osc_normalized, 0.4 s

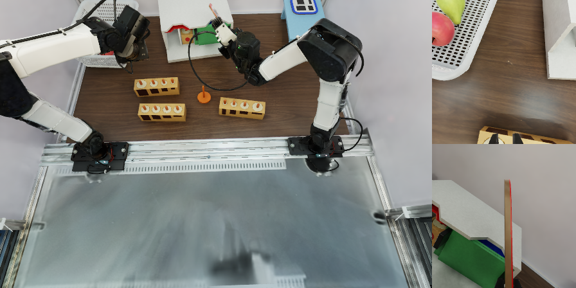R 402 -78 187, 95 31 -2, 27 -79 55, 5. L 317 254 172, 65 16 -74, 22 -97 -2, 10. Camera -291 -23 746, 39 -1 -92, -3 -100 0

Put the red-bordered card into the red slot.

[-0.067, 0.200, -0.031, -0.374, -0.178, 0.199, 1.00, 0.000, 0.000, 0.000, 0.000, 0.000, 0.000, 0.80]
